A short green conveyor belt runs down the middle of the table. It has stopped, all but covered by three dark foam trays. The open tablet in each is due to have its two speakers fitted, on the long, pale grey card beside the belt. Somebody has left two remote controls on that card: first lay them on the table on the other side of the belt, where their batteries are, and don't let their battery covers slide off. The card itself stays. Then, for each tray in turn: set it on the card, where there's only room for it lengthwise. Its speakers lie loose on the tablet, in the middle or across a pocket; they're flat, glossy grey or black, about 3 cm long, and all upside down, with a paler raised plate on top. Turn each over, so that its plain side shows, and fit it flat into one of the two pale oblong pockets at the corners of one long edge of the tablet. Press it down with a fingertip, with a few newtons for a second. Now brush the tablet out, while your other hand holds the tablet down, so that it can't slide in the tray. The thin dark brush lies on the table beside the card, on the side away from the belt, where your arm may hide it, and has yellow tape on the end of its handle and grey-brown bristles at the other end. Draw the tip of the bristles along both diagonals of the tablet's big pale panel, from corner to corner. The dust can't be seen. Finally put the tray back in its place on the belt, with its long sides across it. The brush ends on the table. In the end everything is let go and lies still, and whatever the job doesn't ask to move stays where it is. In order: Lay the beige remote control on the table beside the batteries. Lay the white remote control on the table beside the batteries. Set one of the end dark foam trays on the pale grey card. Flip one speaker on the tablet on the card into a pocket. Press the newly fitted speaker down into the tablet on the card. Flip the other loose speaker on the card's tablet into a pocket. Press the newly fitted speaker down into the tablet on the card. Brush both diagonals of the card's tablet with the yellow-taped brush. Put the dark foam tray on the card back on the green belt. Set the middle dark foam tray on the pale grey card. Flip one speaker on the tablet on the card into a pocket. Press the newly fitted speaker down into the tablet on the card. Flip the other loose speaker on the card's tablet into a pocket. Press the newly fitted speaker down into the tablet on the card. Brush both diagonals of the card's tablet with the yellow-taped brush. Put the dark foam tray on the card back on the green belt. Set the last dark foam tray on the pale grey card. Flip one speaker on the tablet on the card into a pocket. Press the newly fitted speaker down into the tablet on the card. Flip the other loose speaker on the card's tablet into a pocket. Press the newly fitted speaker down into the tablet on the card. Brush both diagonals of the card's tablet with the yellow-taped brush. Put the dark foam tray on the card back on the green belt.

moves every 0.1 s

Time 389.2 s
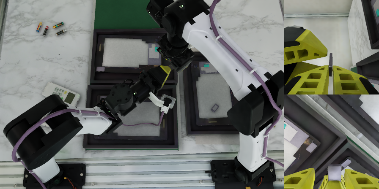C573 R524678327499600500564500423035 L523677324577502564498600500003

L500497500
L500497500
L500497500
L500497500
R503500499 L500497500
R505500498 L500497500
R504500497 L500497500
R504501497 L500497500
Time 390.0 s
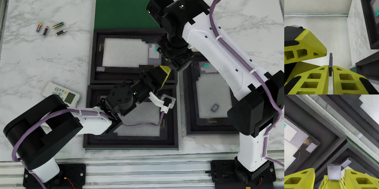C573 R525678326499600499564500423035 L523677324576502564498600499003

R504500497 L500497500
R503500498 L500497500
R503499498 L500497500
R503499498 L500497500
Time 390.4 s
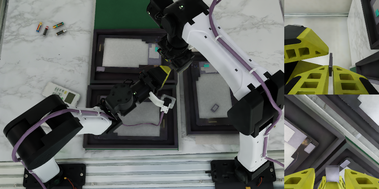C573 R525679326500600498564498423035 L523677324576502564498600499003

R503498499 L500497500
R501496500 L500497500
R500494501
R500494502502499502500
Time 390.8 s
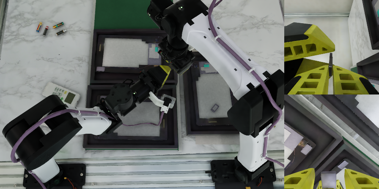C573 R526680325501600497564497423035 L523676324576502564498600499003

R499493502503499502500
R499494502
R499497501
R499500501
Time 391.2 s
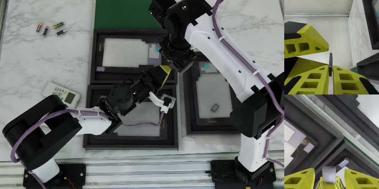C573 R526678325499600499564500423035 L523676324576502564498600499003

R499502501
R499502501
hold
hold
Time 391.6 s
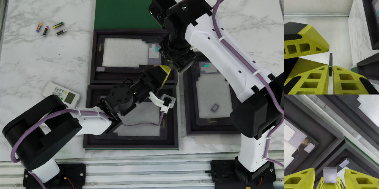C573 R526678326499600500564501423035 L523676324576502564498600499003

hold
hold
R500501500499500499474
R500501500499500499474
R500501500499500499486
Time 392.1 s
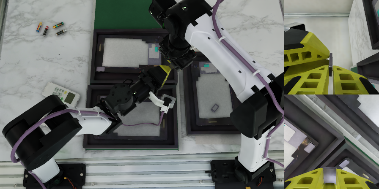C573 R526678326499600500564501423015 L523676324576502564498600499003

R499501500499500499495
R500501500499501499495
R500501500499501499495
R500501500499501499504
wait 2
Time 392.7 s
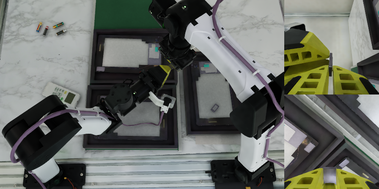C573 R526677326499600500564500423015 L523676324576501564499600499003

R500502500
L500502500500500500518
L500502500500500500518
L500502500500500500513
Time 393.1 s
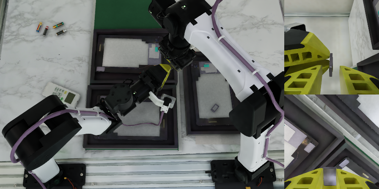C573 R525678326499600499564500423015 L523676324576501564499600499020

hold
hold
hold
hold
